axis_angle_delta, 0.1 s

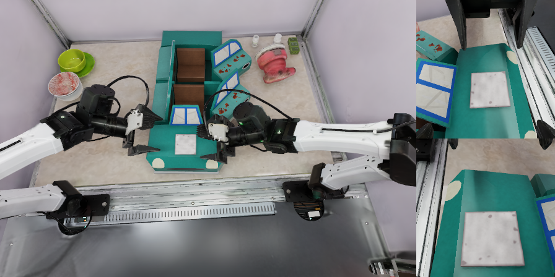R 141 -35 174, 14 84 -52, 99 -7 15, 94. L 164 107 202, -1 -85 -52, -99 9 -14, 94. Camera -150 -26 829, 42 -3 -91, -7 -100 0

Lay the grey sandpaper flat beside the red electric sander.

right position: 1.2 3.4 1.5; rotation: 0.90 -0.34 -0.27 4.3; gripper: 9.5
left gripper: 9.4
